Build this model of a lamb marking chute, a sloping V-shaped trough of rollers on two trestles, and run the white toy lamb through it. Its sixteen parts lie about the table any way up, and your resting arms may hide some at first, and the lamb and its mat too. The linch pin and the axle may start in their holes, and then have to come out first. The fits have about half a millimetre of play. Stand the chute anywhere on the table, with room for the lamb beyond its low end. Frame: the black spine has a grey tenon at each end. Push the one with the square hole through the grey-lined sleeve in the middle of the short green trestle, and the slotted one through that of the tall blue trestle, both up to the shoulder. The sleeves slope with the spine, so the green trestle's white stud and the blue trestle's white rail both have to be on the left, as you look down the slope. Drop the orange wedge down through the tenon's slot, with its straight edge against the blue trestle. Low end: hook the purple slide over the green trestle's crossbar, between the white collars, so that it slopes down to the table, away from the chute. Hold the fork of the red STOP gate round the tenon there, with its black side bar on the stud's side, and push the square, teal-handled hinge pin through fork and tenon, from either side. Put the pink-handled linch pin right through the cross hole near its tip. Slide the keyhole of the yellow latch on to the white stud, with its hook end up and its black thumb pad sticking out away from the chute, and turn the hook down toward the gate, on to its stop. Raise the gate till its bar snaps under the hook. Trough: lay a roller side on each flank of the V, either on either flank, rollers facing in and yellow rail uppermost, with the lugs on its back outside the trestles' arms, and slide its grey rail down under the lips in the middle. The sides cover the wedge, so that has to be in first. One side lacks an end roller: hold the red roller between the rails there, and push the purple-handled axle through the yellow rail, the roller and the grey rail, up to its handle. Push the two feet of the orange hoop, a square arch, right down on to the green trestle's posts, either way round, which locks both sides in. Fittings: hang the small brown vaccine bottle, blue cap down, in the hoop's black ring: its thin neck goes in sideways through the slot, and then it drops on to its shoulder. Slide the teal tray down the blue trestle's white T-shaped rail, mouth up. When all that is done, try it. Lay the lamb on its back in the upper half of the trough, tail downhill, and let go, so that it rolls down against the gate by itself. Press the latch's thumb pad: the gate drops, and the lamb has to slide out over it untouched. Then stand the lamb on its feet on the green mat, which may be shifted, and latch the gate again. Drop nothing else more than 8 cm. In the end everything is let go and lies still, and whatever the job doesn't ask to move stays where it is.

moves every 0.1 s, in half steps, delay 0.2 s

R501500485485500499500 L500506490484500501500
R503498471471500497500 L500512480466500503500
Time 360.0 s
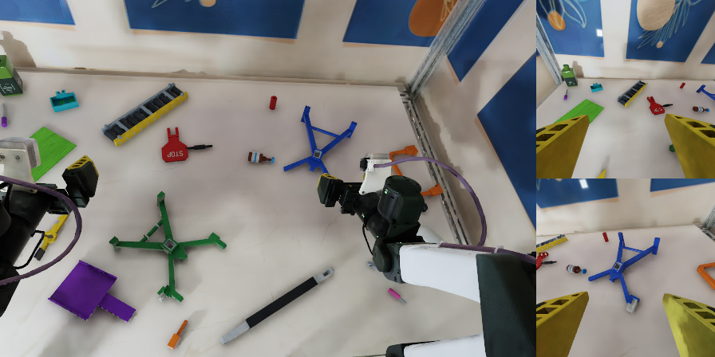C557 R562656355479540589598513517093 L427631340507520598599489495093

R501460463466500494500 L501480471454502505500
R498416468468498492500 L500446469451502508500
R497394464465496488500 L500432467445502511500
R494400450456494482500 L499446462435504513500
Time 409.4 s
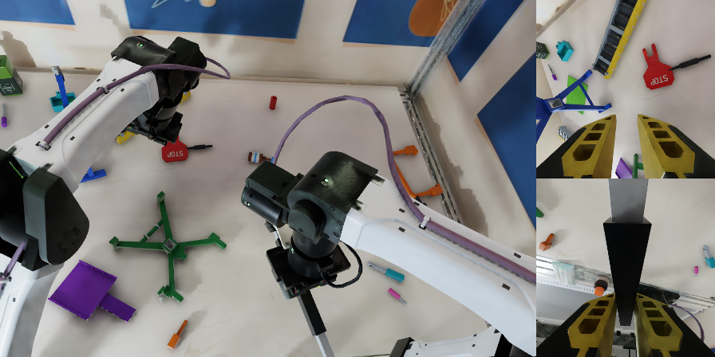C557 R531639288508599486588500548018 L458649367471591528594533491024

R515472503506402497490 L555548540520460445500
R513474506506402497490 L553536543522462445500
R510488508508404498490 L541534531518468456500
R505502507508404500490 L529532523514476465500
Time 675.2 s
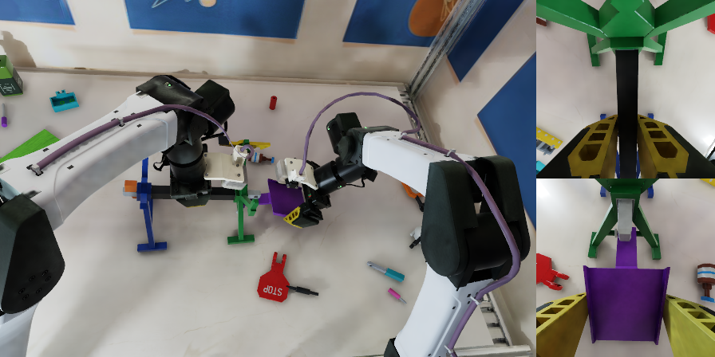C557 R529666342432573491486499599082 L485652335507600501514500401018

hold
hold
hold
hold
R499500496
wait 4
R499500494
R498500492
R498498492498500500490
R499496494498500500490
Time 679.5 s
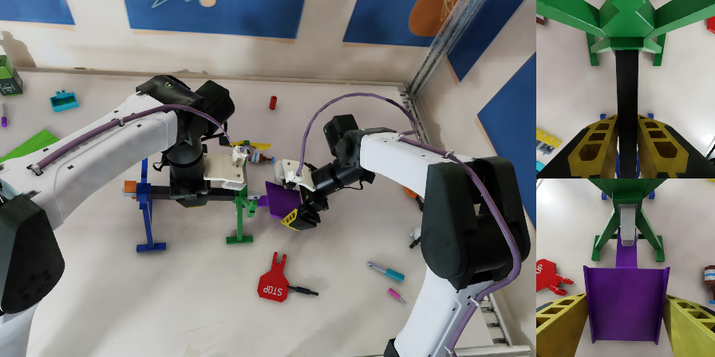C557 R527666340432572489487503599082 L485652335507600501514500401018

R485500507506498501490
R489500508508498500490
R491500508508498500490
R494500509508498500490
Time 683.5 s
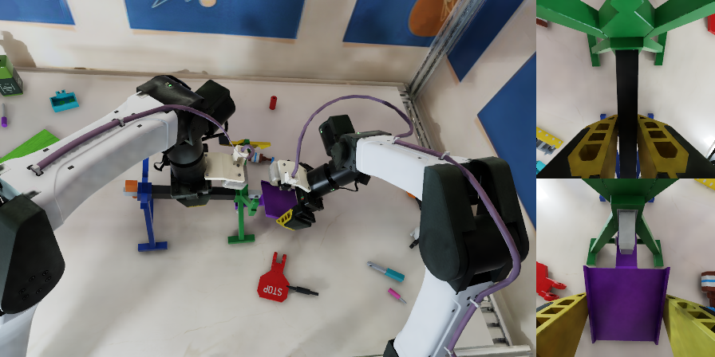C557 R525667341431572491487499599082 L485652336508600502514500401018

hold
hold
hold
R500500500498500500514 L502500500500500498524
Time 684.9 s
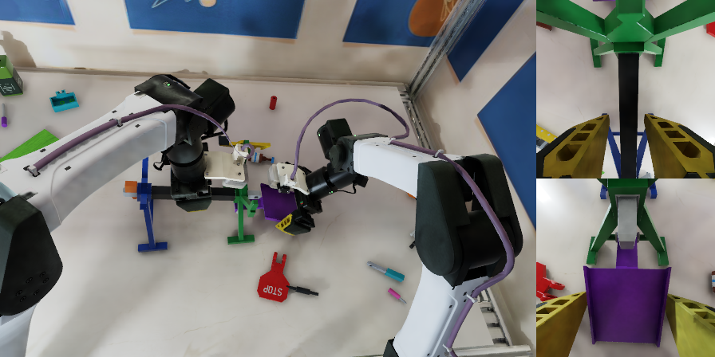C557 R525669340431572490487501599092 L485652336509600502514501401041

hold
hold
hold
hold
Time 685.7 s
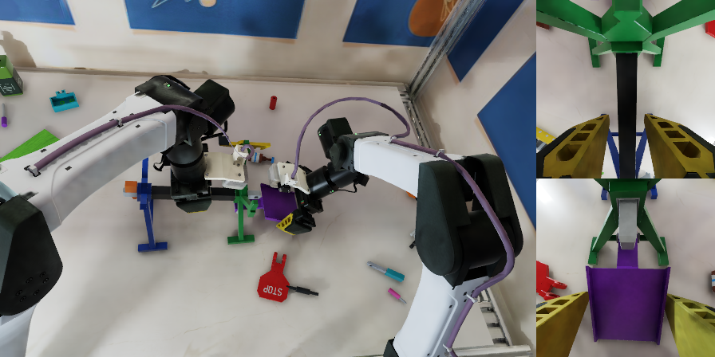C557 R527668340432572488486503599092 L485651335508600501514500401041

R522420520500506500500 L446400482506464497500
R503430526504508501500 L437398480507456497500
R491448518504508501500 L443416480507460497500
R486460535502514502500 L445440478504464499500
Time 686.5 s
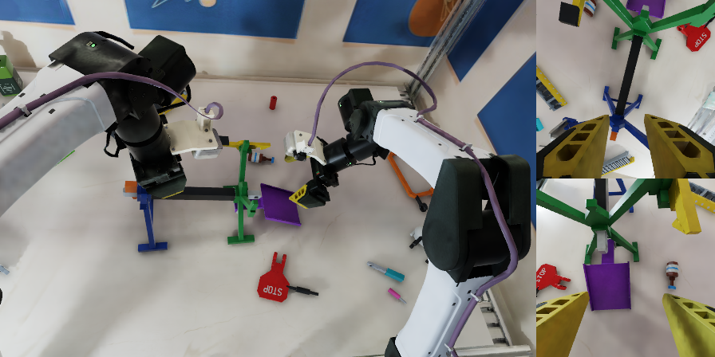C557 R530653354430572497496499600092 L473629331513599511542504409041

R484506532498512500500 L459472488502478502500
R479504559502516500500 L448470486502470502500
R472502585506520501500 L440464483504464501500
R475502570508516500500 L452472485503470504500
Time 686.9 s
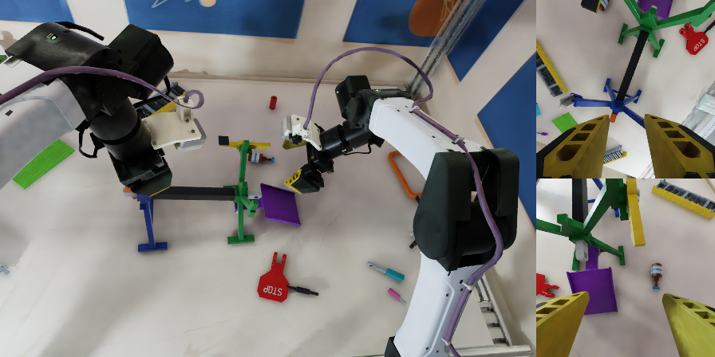C557 R529653358430571499501503600092 L468624329514598514551505414041

R476520568508514500500 L446468482504464501500
R479538569508514498500 L435466482506458501500
R482534563508512498500 L440474485504464501500
R485528548510510498500 L436470486508460500500
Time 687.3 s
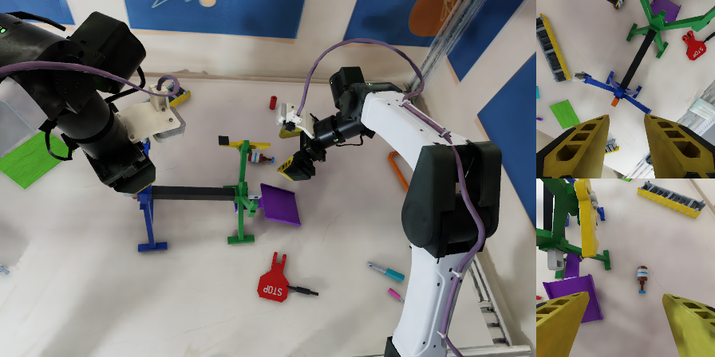C557 R526657369429570503508503600092 L460618326515597520566505425041

R487514537512508500500 L434472484510458498500
R480528534512506498500 L421478483510450498500
R473556528507506497500 L415474484514448497500
R476554521504504497500 L418480487518448497500
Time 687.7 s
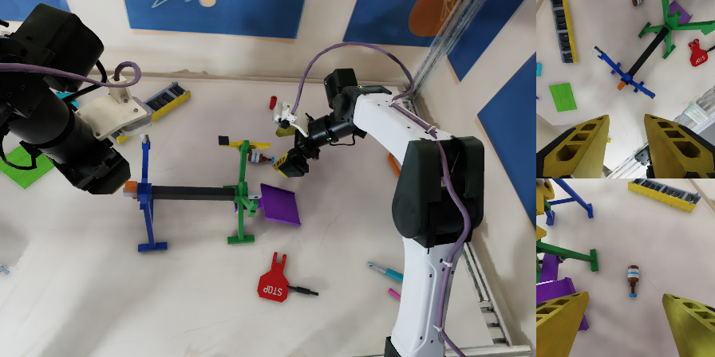C557 R525659372429570506510502599092 L452614322514596524578505437041

R483540516504504497500 L419486493517448495500
R492522512506504497500 L420494499519448494500
R496512513507504497500 L421498503521448494500
R496512511506504497500 L422504499521448494500
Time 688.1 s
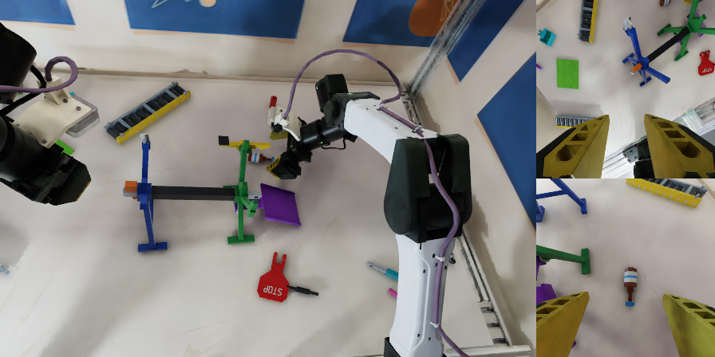C557 R522665373429570505510503599092 L440612317511594532591504459041

R498512509505504495500 L424506496520450496500
R497512507503504495500 L444500507518464499500
R497508505 L449500510516468499500
R497502505 L451500511515470501500
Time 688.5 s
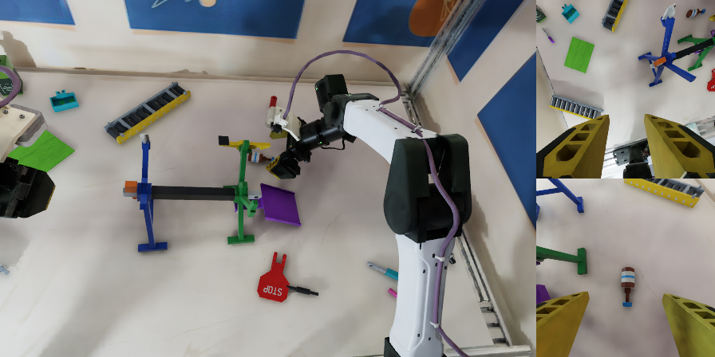C557 R522666374430571507511501599092 L429615312507592539598501481041

L451502508512470500500
L459498508513476502500
L463496509513480502500
L467496510511482502500
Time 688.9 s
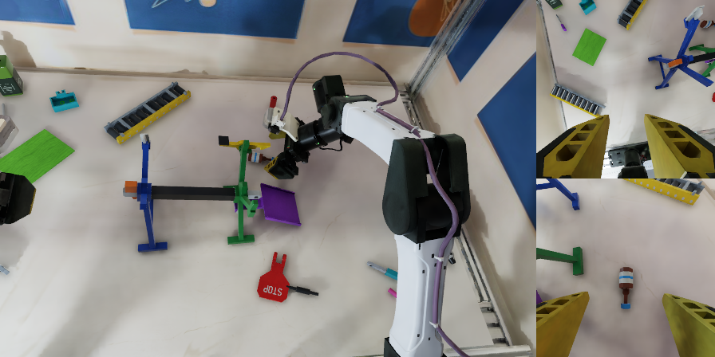C557 R522666374430571508512500599092 L423616310503591542600500493041

L469496510511482502500
L472496512511484502500
L472496512511484502500
L472494512511484502500
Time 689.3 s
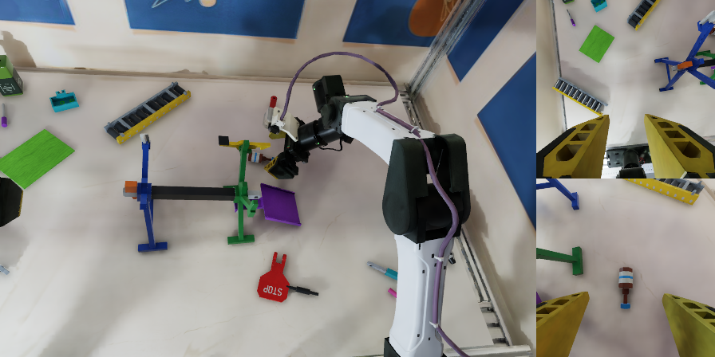C557 R522666374430571508512500599092 L420617309501590543600499500041

L474494513509486502500
L480492514509490502500
L485492515509494502500
L489492516507494505500
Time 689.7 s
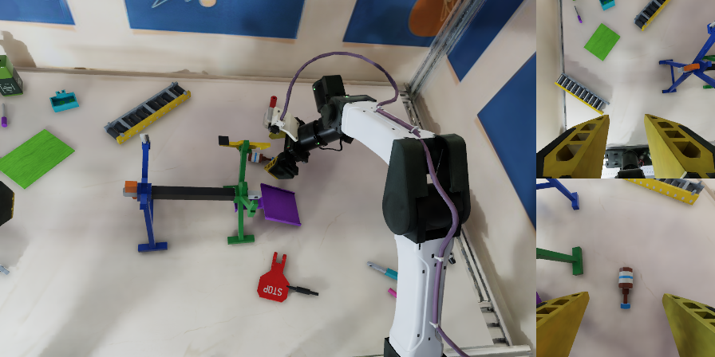C557 R522666374430571508512500599092 L418618308499590544600499505041

L489492516507496503500
L491492516507496503500
L489492516507496505500
L490492514507496503500
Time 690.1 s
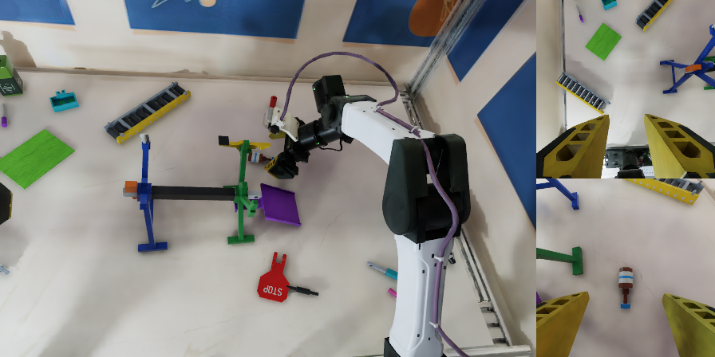C557 R522666374430571508512500599092 L417618308498590544600499506041

L492494512505496503500
L495496507
L494498503
L496500501
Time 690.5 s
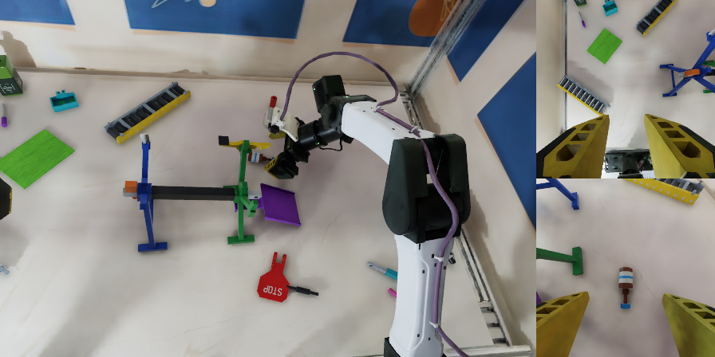C557 R522666374430571508512500599092 L417617310498588547600499506041

hold
hold
hold
hold
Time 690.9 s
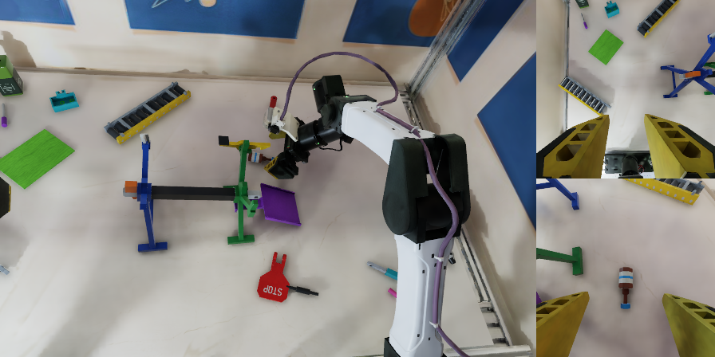C557 R522666374430571508512500599092 L416617310497588547600500507041

R491506506502500502460
R483512509502502502460
R475520509502502502473
R473526509502502502493
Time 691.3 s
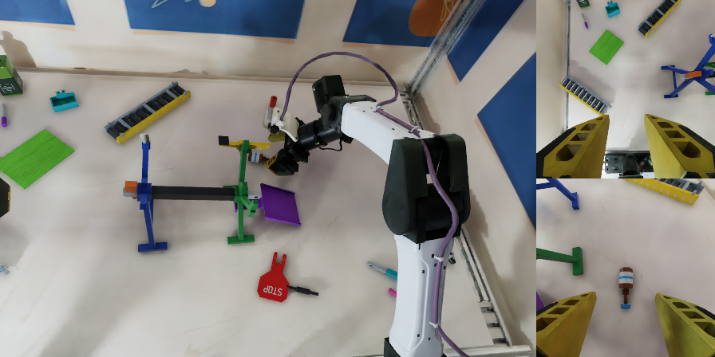C557 R521666374430571508512500599053 L416617310497588547600500507041

R481528510
R487536509
R491538506
R491540506
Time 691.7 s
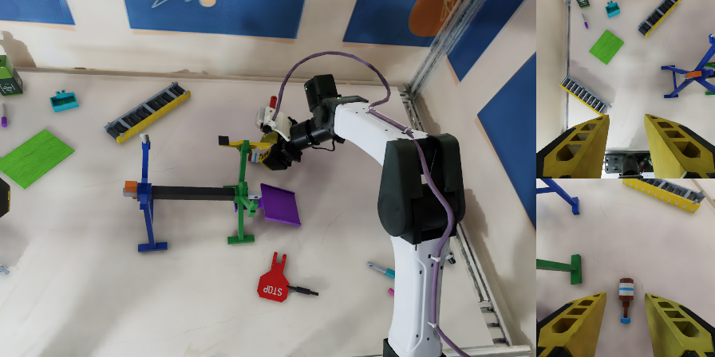C557 R517667375429570509511498599047 L416617310497588547600500507041

R489540504
R491538506498502498500
R493536505
R495534507
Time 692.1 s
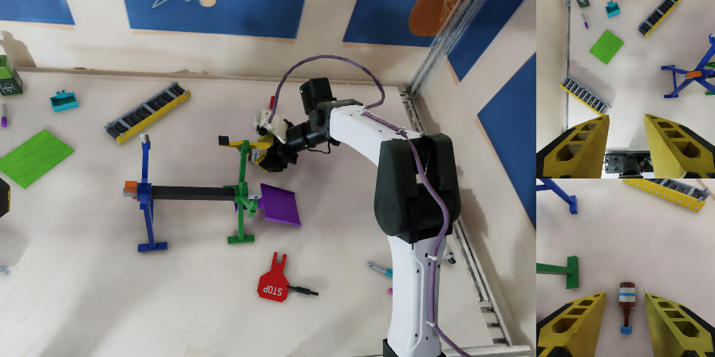C557 R515669374429570508511499599047 L416617310497588547600500507041

R498526509
R498522509
R500520508
R502522508
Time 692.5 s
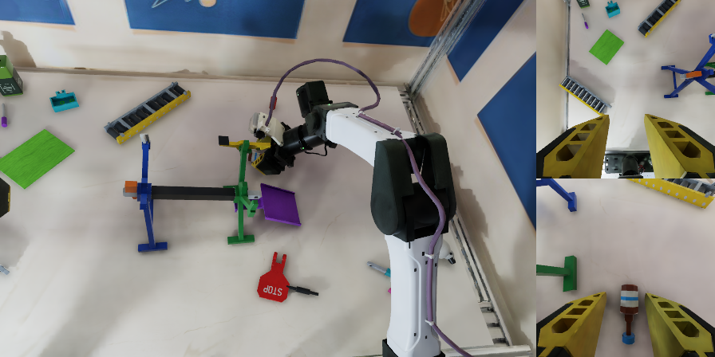C557 R514671374429570508510500599047 L416617310497588547600500507041

R502522508
R502522508
R503520506
R503514504
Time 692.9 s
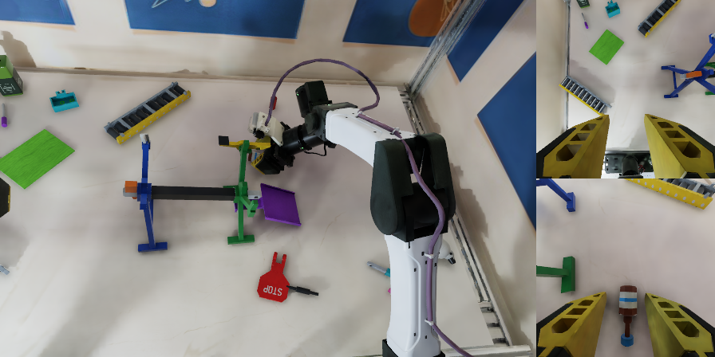C557 R514672375429570508511499599047 L416617310497588547600500507041

R502506502
hold
hold
R500500500498500500463
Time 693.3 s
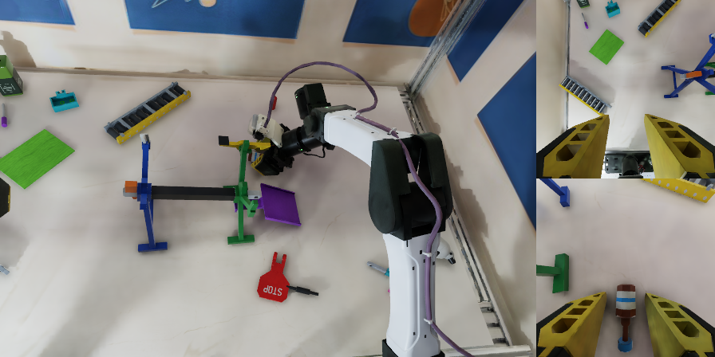C557 R514673375430571509512499599047 L416617310497588547600500507041

R500500500498500500463
R500500500498500500481
R500500500498500500490
R500500500498500500490
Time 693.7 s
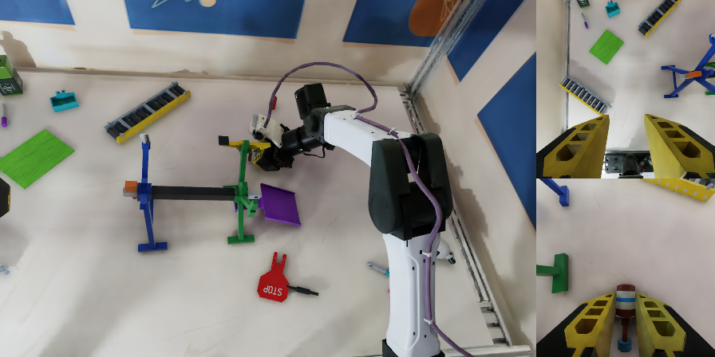C557 R514673375430571509512499599021 L416617310497588547600500507041

R500500500498500500490
hold
hold
hold
hold
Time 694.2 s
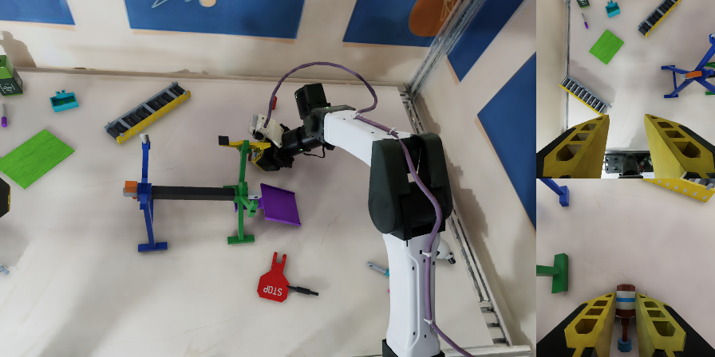C557 R514673375430571509512499599021 L416617310497588547600500507041

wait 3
R513488493
R524476489498498498490
R552472484500496498490
R577468479501496496490
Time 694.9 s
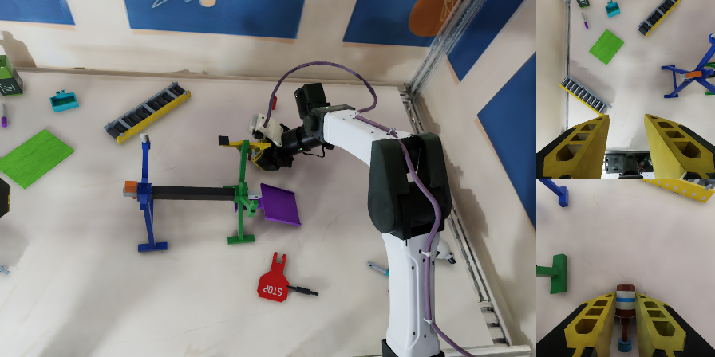C557 R514673376430570509512500599021 L416617310497588547600500507041

R572468482503496495490
R581466476505496495490
R579464468507494495490
R583462464507494497490
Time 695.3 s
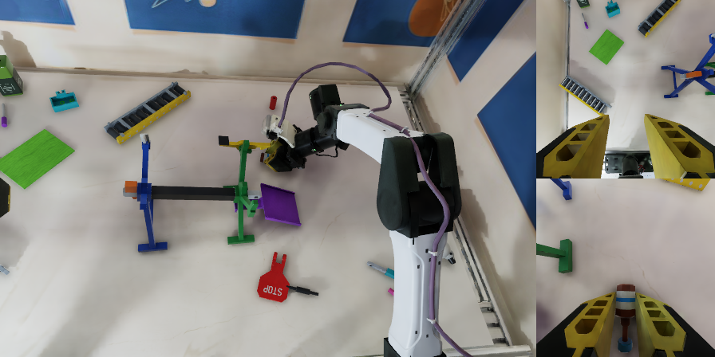C557 R524673375430571507513502599021 L416617310497588547600500507041

R593460464507496497490
R593460464509498496490
R586458461510498498490
R568458464510496498490
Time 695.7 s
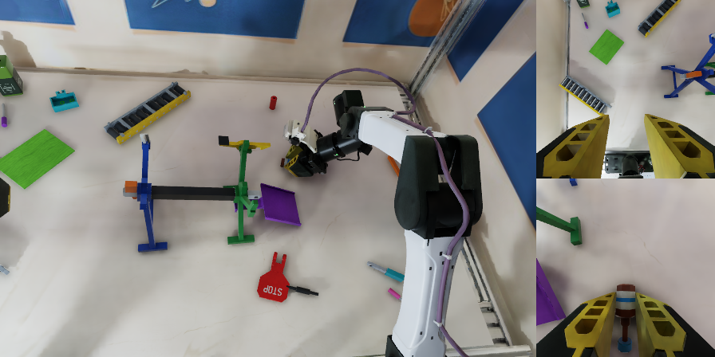C557 R537673371431572507514504599021 L416617310497588547600500507041

R555456469510496500490
R550456466510494500490
R551456458511492502490
R563456449511494502490
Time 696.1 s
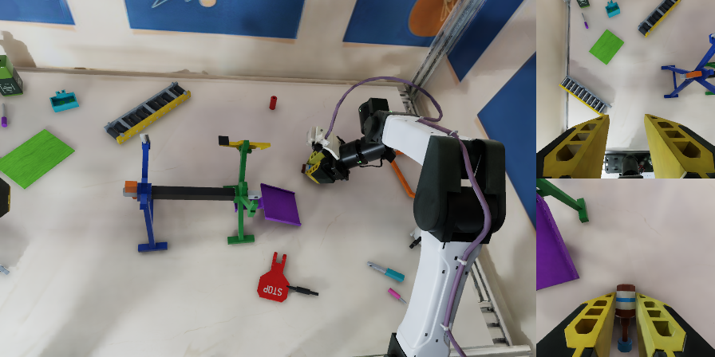C557 R548673368432573508516504599021 L416617310497588547600500507041

R571454444511498504490
R568454442511498504490
R557456446511498506490
R542460453511496506490
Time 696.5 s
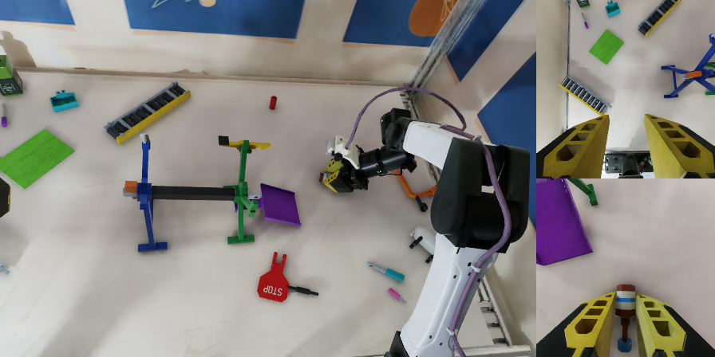C557 R560673361432573510519504598021 L416617310497588547600500507041

R528462456509496506490
R521462459509496506490
R514460467509496506490
R509466472509496504490
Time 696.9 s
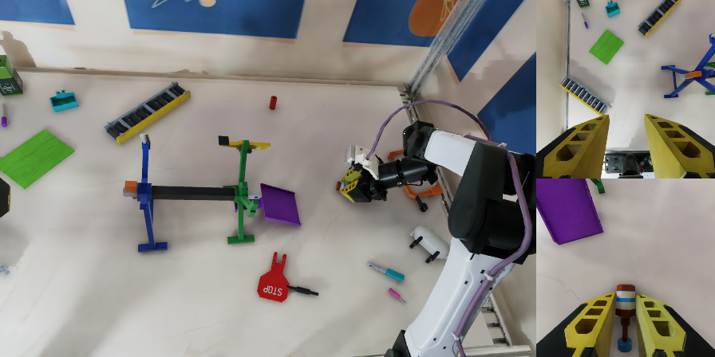C557 R568673356432572511520503598021 L416617310497588547600500507041

R503470475509496504490
R499474476509496504490
R502478477509498502490
R504482481509498502490
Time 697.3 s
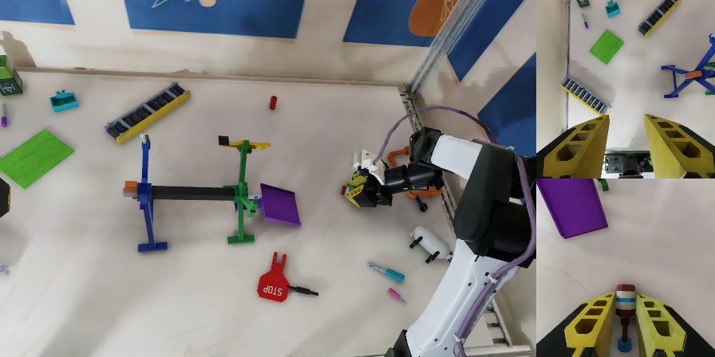C557 R569673354431571512520503598021 L416617310497588547600500507041

R507486482508498500490
R506486487510498500490
R506486487510496498490
R506486489507496497490
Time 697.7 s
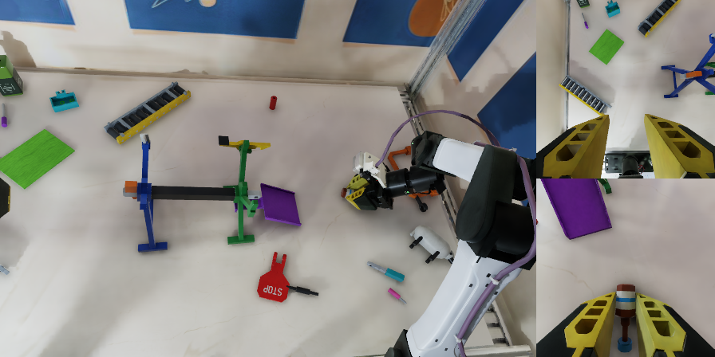C557 R569673353429569512521504598021 L416617310497588547600500507041

R506486489507496497490
R506486489507496497490
R506486489507498497490
R504486489506498497490
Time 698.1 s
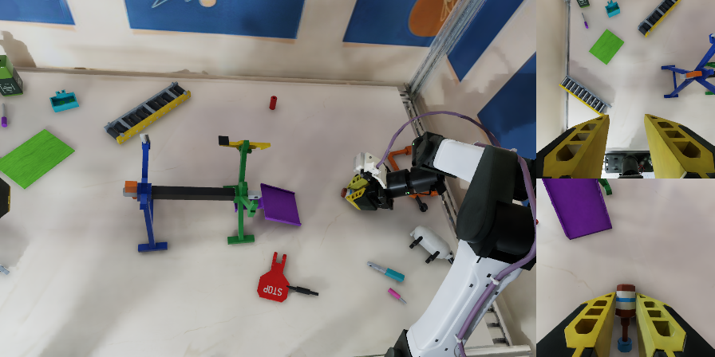C557 R569673353429569513520503598021 L416617310497588547600500507041

R503486495506498497490
R501488504506498497490
R500490502
R498494502
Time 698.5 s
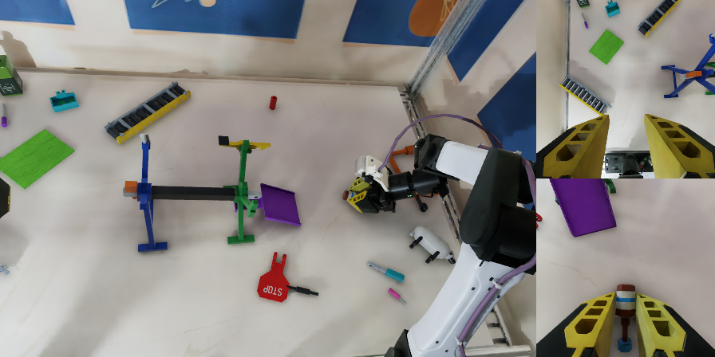C557 R570672351430570513519501598021 L416617310497588547600500507041

R498496500
hold
hold
R496504501
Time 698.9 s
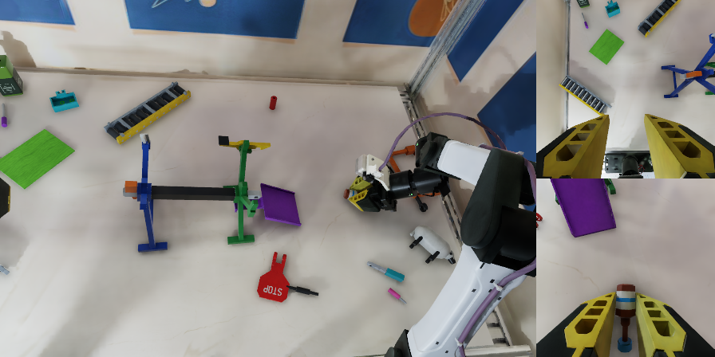C557 R570672352430570514519500598021 L416617310497588547600500507041

R494508501
R494510501
R496512501
R496512503
R497510505
R497508505
R496508503
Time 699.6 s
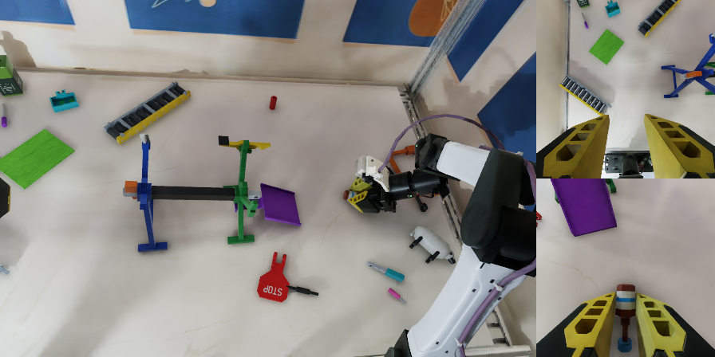C557 R570672351430570514519500598022 L416617310497588547600500507041

R496508503
R496508503
R496506503
R496506501
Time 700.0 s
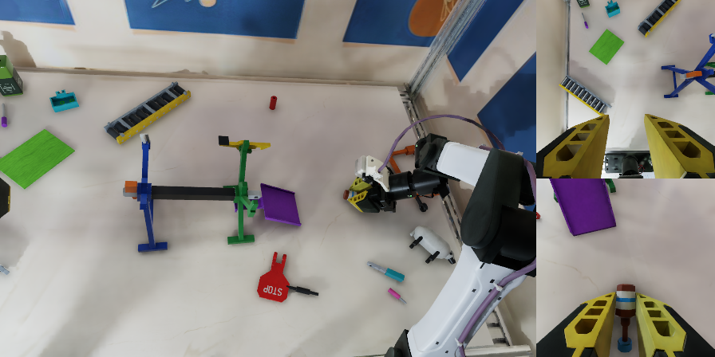C557 R570673352430570514519499598022 L416617310497588547600500507041

R496506499
R498506498
R500506498
R500506498
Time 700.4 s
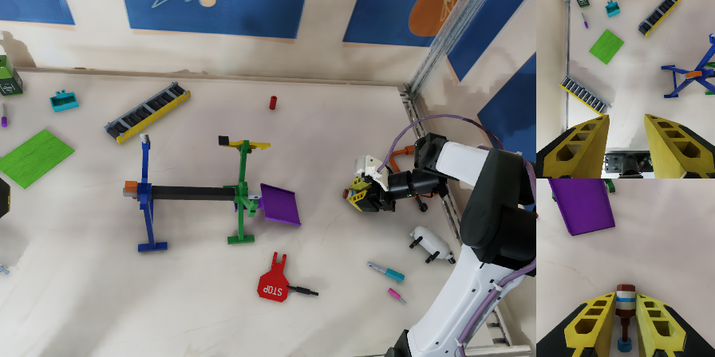C557 R570673352430570515519499598022 L416617310497588547600500507041

R500506498
R500506498
R500506498
R500506498
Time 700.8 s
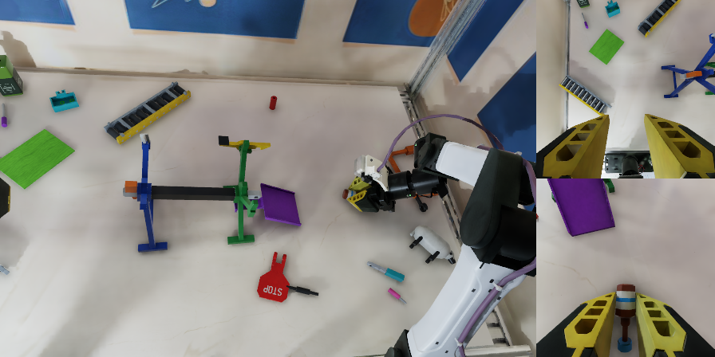C557 R570673352430570514519499598022 L416617310497588547600500507041

R500506498
R500504498
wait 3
R500500500498500500517
R500500500498500500517
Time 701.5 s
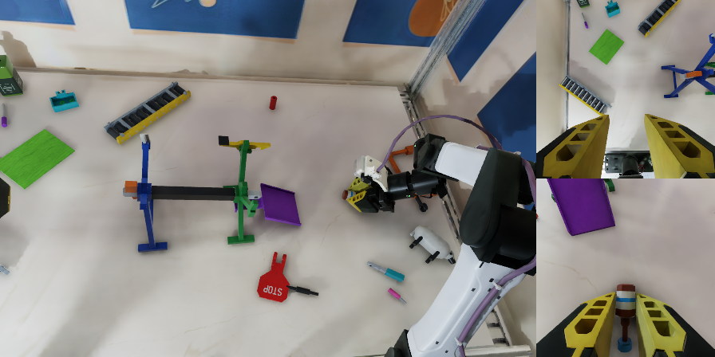C557 R570673352430570514519500598022 L416617310497588547600500507041

R500500500500500500513
hold
hold
hold
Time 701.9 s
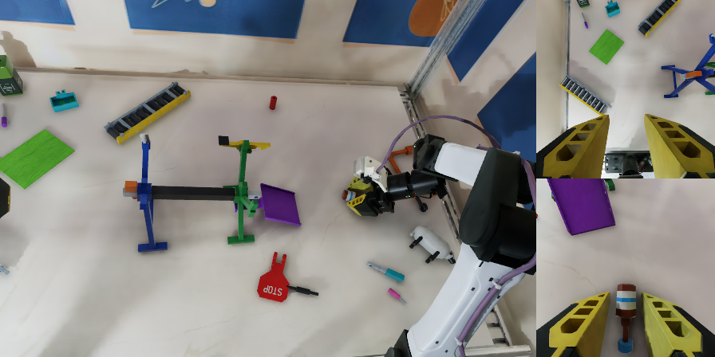C557 R570674352430570514519500598037 L416617310497588547600500507041

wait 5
R516486487496498499500
R533476471489498496500
R547462450483500485500
R560452440480502471500
R547454448484500472500
R537450440487502464500
R531458427482504459500
